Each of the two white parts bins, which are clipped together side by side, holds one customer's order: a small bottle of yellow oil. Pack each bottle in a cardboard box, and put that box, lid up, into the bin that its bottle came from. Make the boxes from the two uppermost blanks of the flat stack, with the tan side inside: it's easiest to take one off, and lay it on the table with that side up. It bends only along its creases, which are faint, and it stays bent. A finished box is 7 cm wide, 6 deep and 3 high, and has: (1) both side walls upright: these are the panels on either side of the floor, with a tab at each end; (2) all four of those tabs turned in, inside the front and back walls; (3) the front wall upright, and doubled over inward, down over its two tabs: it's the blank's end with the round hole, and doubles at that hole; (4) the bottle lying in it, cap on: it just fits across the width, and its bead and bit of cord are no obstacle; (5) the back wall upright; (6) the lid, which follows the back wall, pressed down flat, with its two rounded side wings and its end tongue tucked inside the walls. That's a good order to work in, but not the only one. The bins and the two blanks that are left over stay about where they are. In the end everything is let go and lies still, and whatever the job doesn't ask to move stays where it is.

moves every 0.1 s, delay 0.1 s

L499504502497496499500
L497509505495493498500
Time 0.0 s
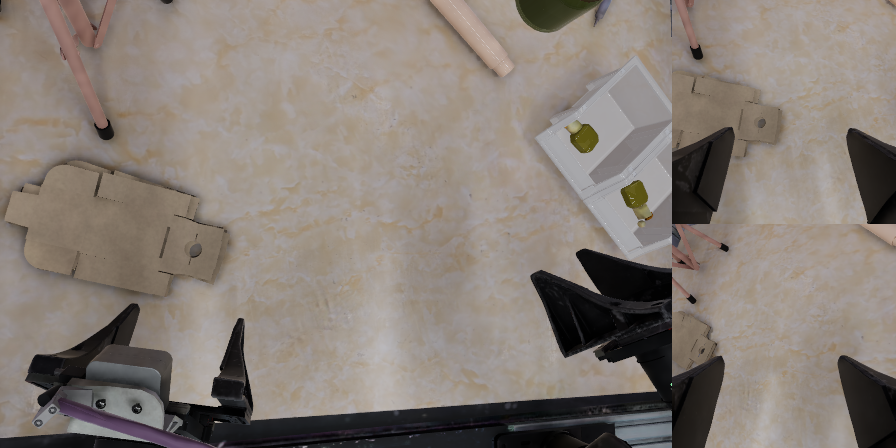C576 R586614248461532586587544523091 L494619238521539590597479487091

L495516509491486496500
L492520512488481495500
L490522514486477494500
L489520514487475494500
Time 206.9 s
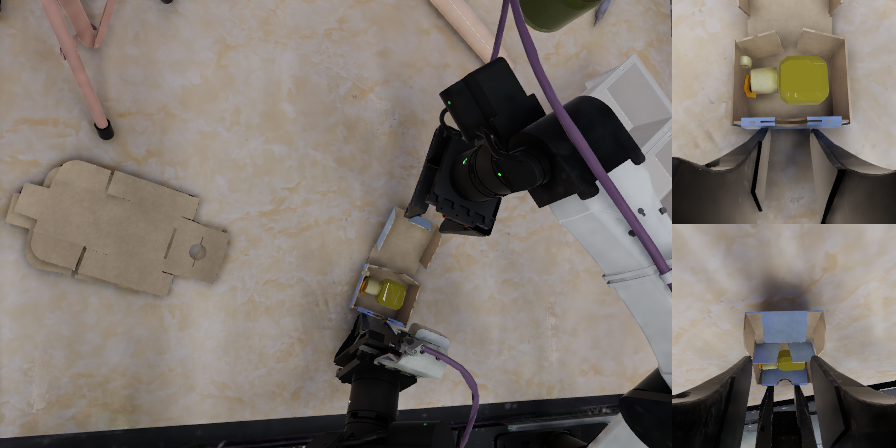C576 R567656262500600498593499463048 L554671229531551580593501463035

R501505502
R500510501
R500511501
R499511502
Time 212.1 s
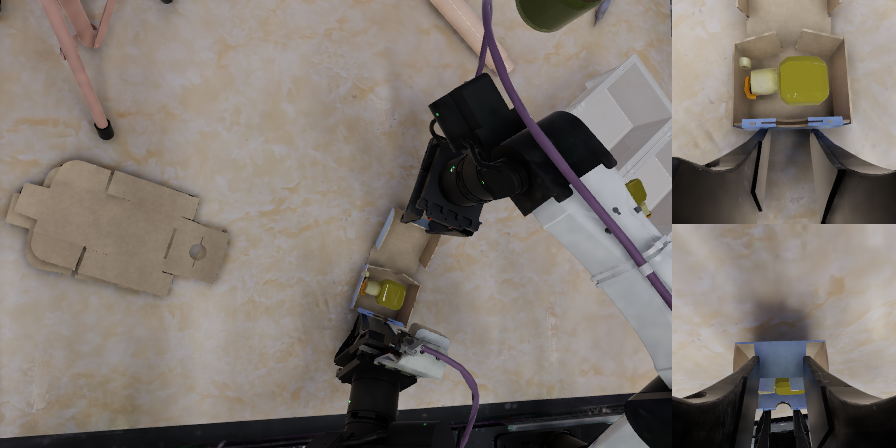C576 R568665262500600499593500463035 L554671229531551580593501463034

R497494501523500490490
R495494502526500489490
R496496503527500489490
R497498504527501489490
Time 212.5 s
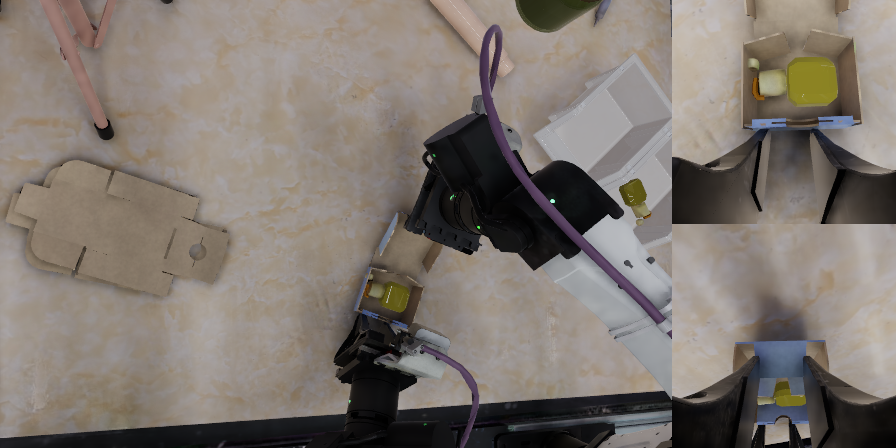C576 R568663260507598519593500464035 L554671229531551580593501463034

R497499505527502489490
R498498505526502489490
R498498505524502489490
R499498506518502492490
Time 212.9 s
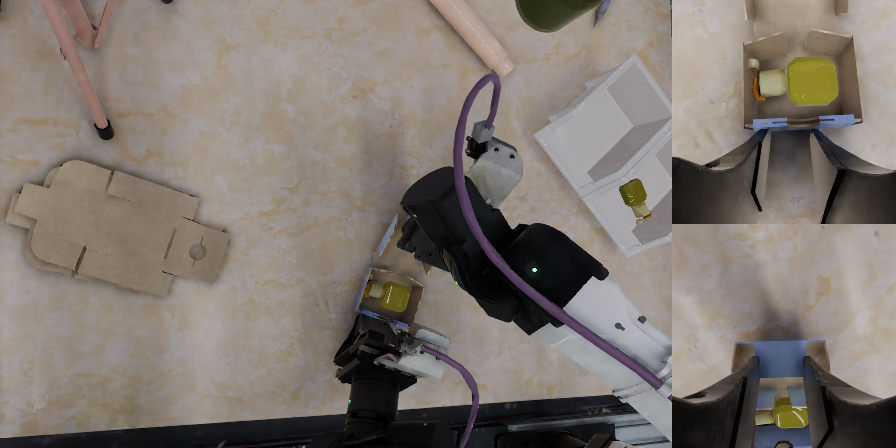C576 R567662259515589542594500466035 L554671229531551580593501463034

R499499506512502495490
R500499506507502497490
R501499505505502497490
R501498505504502498490
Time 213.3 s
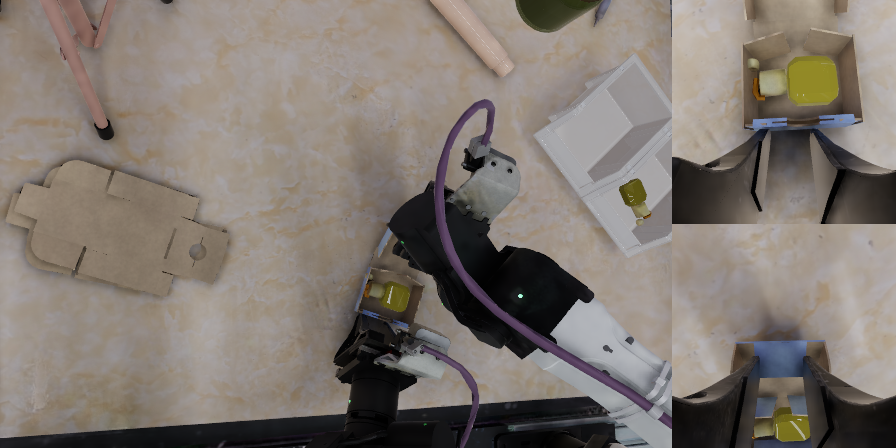C576 R567663259518585549594500466035 L554671229531551580593501463034

R501498505504502498490
R500499504504502498490
R499499503503501499517
R499500502502501499517
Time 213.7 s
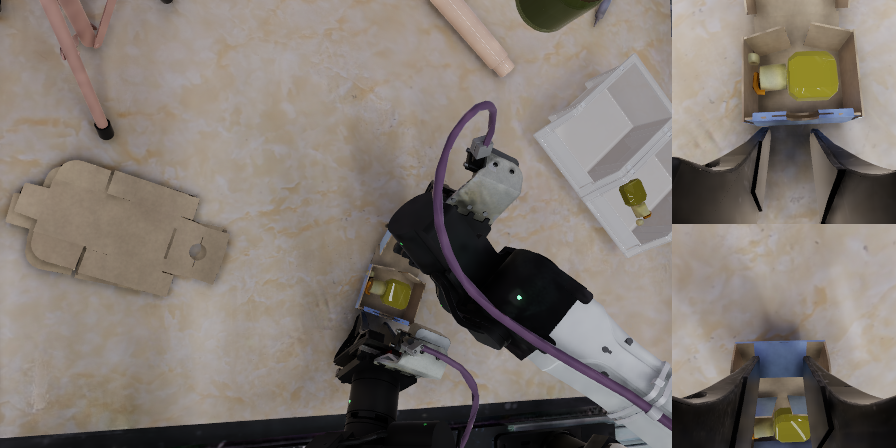C576 R567662259520583552594499465035 L554671229531551580593501463034

R499501502501500500514
hold
R499502500
R500502499
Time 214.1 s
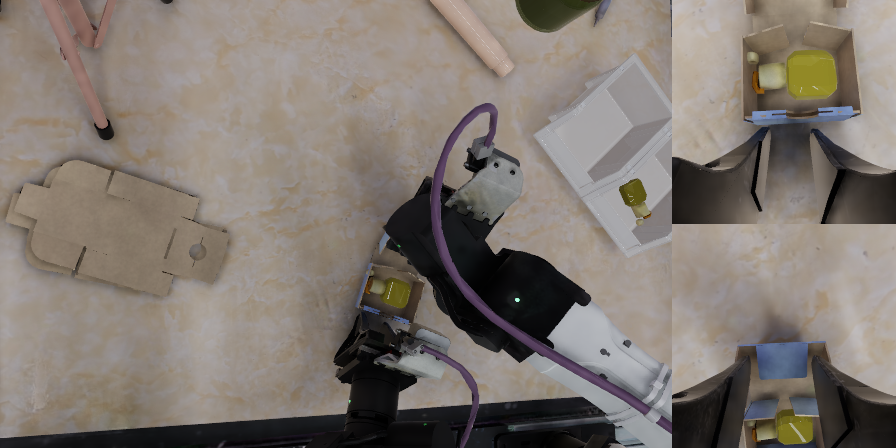C576 R567661260521582553593500464050 L554671229531551580593501463034

R500503499
R500503499
R500502498
R500503498
R500503498
R500502498
R500502499
R500502499
R500502499
R500502499
hold
R500497499 L501500500
R500492499 L503500501
R501486501497500501500 L503500501
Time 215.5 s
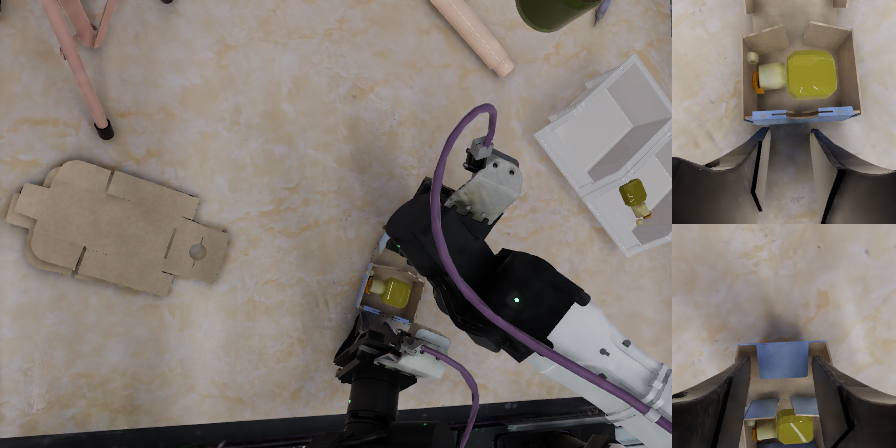C576 R567662260521582553593500464050 L554671229531551580593501463034

R501480503495501502500 L503500501
R501475509489501505500 L502500500
R504474514484502507500
R510486514478502508493
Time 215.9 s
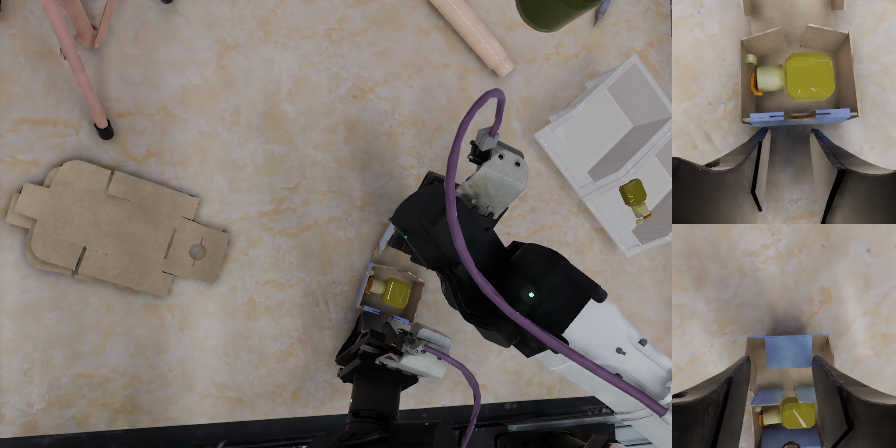C576 R565655263516586548593503464050 L554671229531551580593501463034

R513499509473500508493
R512506503470498508489
R509507502469497509494
R507506501471497510492
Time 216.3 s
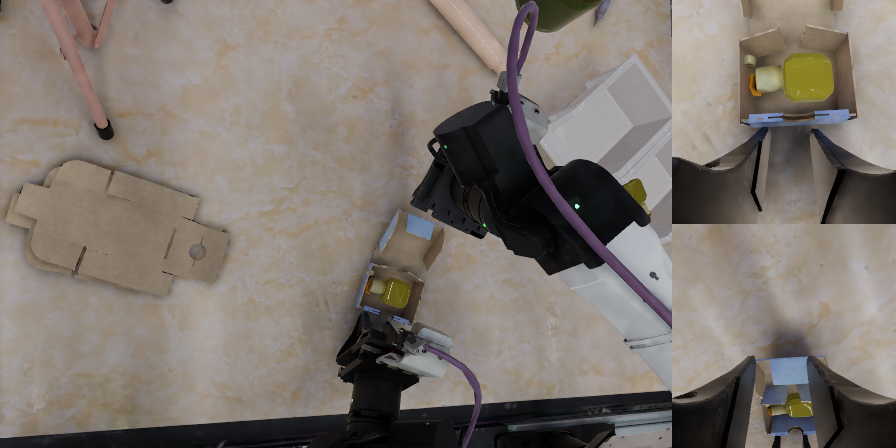C576 R569655269511595530592502460040 L555671229531551580593501463034

R507506499473497510500
R506514494477497508500
R504522492481497507500
R501526488486498504500
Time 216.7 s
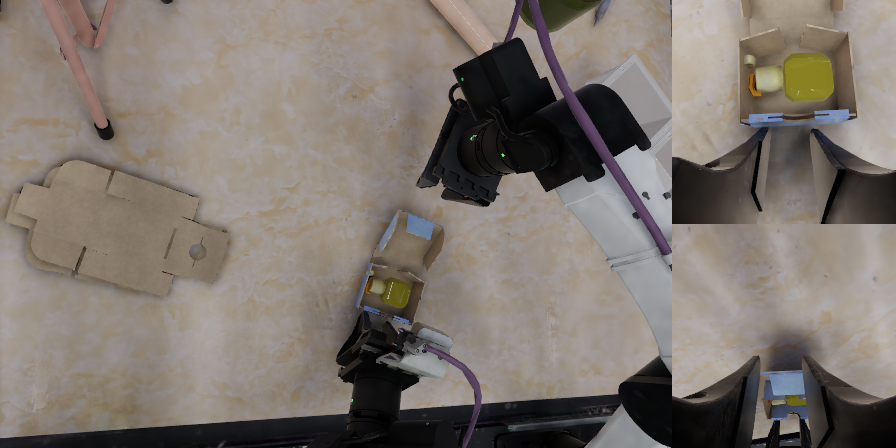C576 R571660273503600508592501461035 L555671229531551580593501463034

R499525489492499503500
R499519491495499502500
R498517493498500502500
R496511498
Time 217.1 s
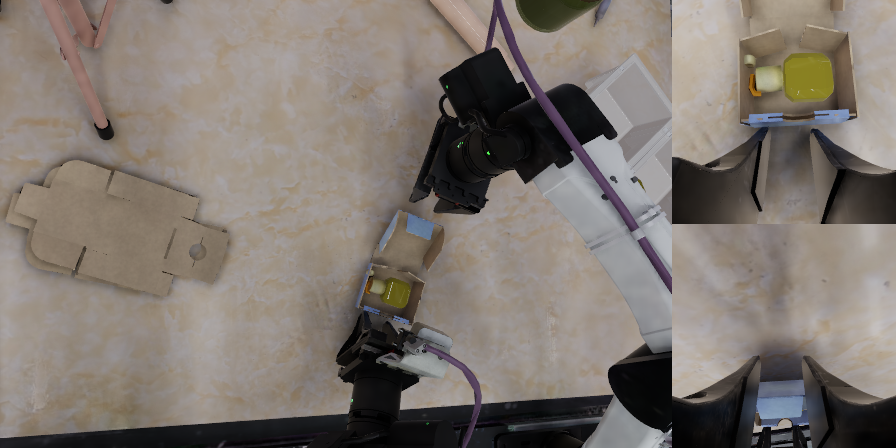C576 R572668269501600498593498462035 L555671229531551580593501463034

R496509499
R495502498
R493497497502500503500
R493494495
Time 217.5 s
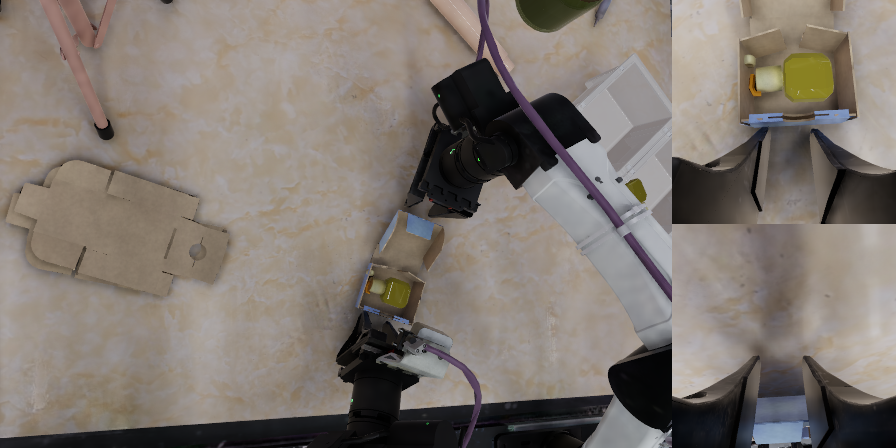C576 R572674268501600497593497462035 L555671229531551580593501463034

R493491493
R491488493502501502500
R492488494
R493488496
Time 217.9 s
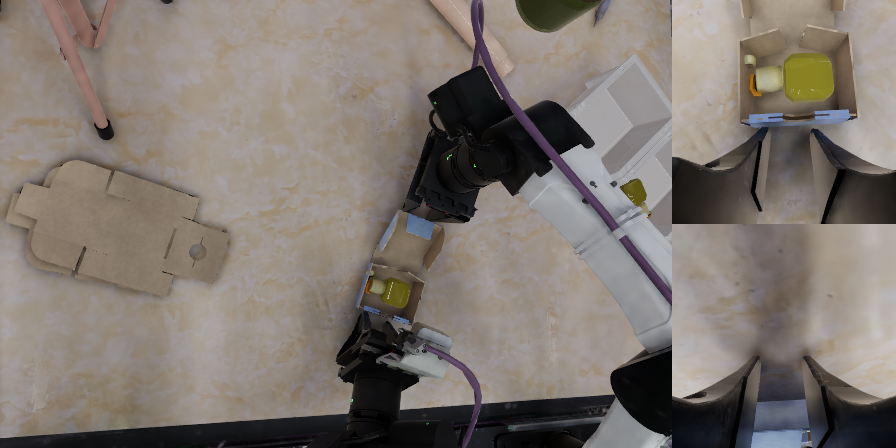C576 R571675266501600496593498463035 L555671229531551580593501463034

R495488498502501502500
R497488498502502502500
R497488498502502502500
R497488498
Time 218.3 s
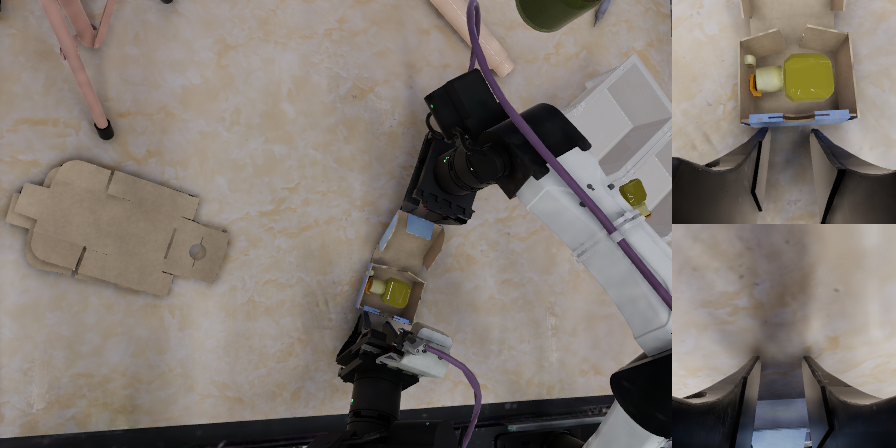C576 R571675266501600497593498463035 L555671229531551580593501463034

R496488499
R496489500
R498493500
R500497499
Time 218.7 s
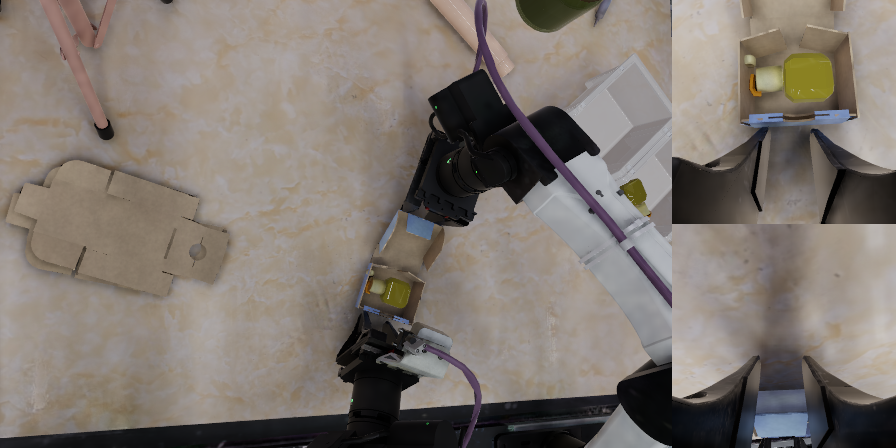C576 R570672265499600499592500462035 L555671229531551580593501463034

hold
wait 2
R499497495499499500500 L503500500500498500500
R497494491499498500500 L506500500500495500500
R495489486499496500500 L506500500500495500500
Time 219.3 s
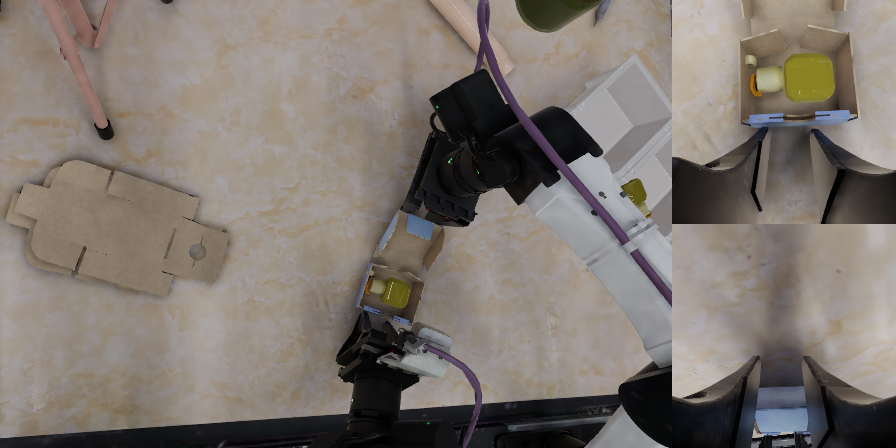C576 R569672265499600499592500462035 L555671229530551580593502464034

R493485481499495500500 L503501498499497499500
R493482479499496499500 L499502497
R493481478499496499500 L498502498
R495482478 L498502498
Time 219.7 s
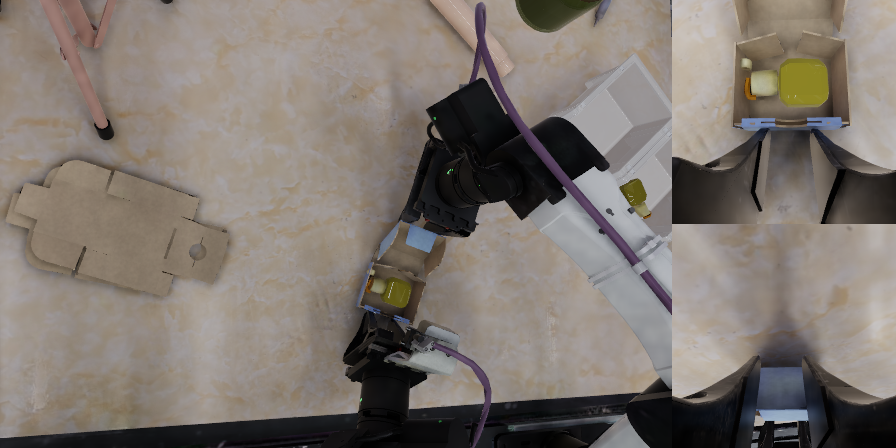C576 R567667261498600499594501466035 L556671229528551581594502466034

R496482477 L498501498
R497483476 L498501498
R497484478 L498501499
R498490482 L498501499
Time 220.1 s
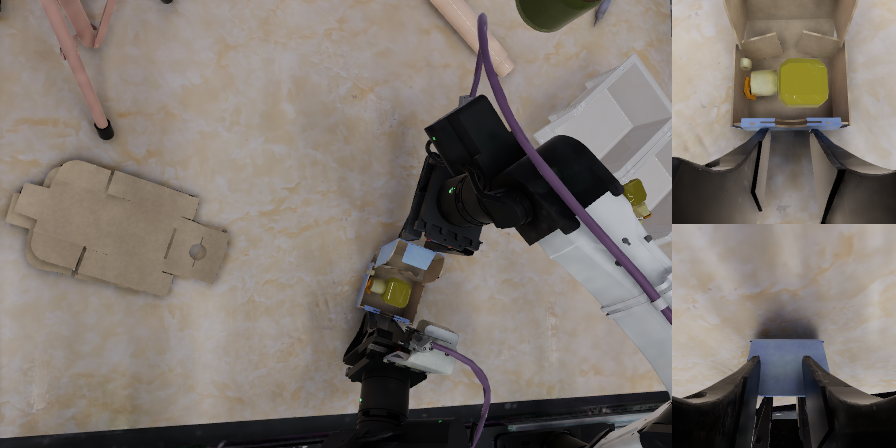C576 R564660255498600500595502467035 L556671229528551581594501467034

R499494484 L498501499
R499498485 L498501499
R499499486 L498501499
R499499488 L498501499
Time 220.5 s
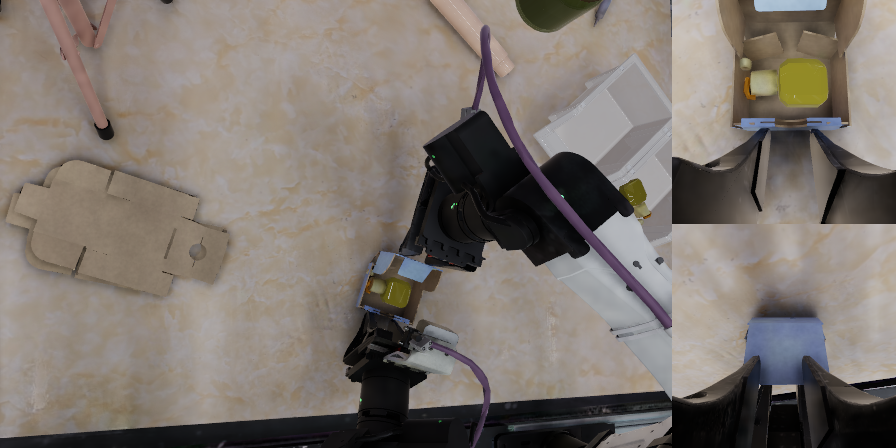C576 R563657251498600499594501467035 L556671229528551581594501467034

R499499490 L498501499
R500501490
R499502489
R499502489
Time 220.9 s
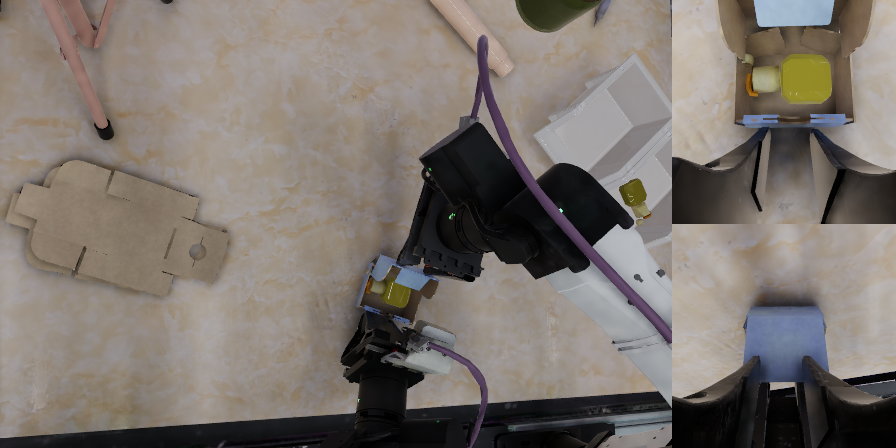C576 R562656248499600499594501467035 L556672229528552581594501467034

R499502493
R500502497 L501498500
R501503499
R501503499
